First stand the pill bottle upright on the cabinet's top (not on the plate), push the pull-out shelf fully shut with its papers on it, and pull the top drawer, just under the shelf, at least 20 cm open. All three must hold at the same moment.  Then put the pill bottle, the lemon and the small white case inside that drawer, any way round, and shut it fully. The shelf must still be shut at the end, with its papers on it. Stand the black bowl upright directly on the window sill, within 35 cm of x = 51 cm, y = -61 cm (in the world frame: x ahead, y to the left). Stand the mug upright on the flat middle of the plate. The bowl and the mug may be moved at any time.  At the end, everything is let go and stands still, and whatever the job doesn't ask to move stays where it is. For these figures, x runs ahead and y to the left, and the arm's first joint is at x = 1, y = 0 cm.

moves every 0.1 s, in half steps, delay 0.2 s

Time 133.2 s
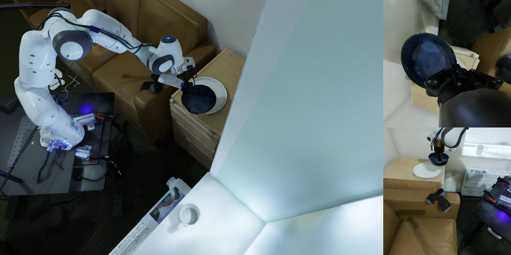C563 R497782446520597486419525553009e396651417

R476450423
R475448416
R479452429
R479450426
R479450423
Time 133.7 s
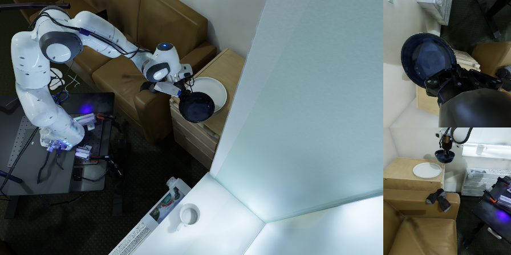C563 R493778431520597486419525553009e392645410

R478448416
R483452431
R481452429
R479452426
R480450418
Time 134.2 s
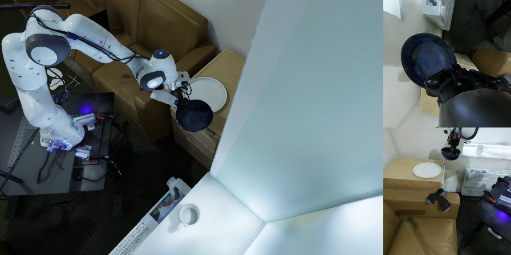C563 R490774417520597486419524553009e388641403

R483454431
R483452428
R482452426
R481450419
R484454432
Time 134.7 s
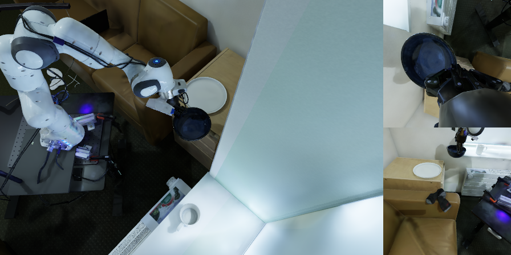C563 R487771402519597486419524553009e384637397

R484454429
R483456428
R481456419
R485458434
R484458432
